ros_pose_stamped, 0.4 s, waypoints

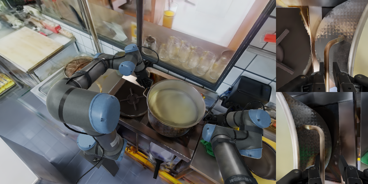R 455 -211 188, 18 42 -89, -1 -90 -43, 32. L 471 203 200, 0 -42 -91, -2 -91 42, 16. Camera -88 -62 1006, 50 31 -81, 53 -85 0
right_pose: {position: {x: 0.4546, y: -0.2113, z: 0.1884}, orientation: {x: -0.971, y: 0.027, z: -0.089, w: 0.220}}
right_gripper: {position: 0.0323}
left_pose: {position: {x: 0.4706, y: 0.2034, z: 0.2000}, orientation: {x: 0.977, y: -0.010, z: 0.000, w: 0.213}}
left_gripper: {position: 0.0164}

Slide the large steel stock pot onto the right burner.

right_pose: {position: {x: 0.4538, y: -0.2175, z: 0.1856}, orientation: {x: -0.972, y: 0.029, z: -0.087, w: 0.216}}
right_gripper: {position: 0.0318}
left_pose: {position: {x: 0.4707, y: 0.1974, z: 0.2008}, orientation: {x: 0.976, y: -0.011, z: 0.000, w: 0.216}}
left_gripper: {position: 0.0155}
